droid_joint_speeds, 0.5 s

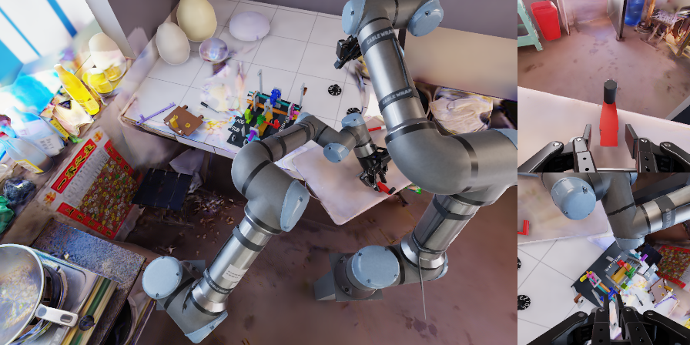R joints -84 -107 -63 -98 114 -194, 620 -270 407, -1 41 -91, -34 86 39, 12. L joints -135 -145 -62 -65 47 96, 336 -472 40, -51 -47 -72, -65 76 -3, 47. Camera -122 18 1068, 47 0 -89, -4 -100 -2

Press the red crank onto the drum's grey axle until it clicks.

[0.00, 0.00, 0.00, 0.00, 0.00, 0.00, 0.86, -0.01, -0.01, 0.00, 0.02, 0.00, -0.01, 0.47]
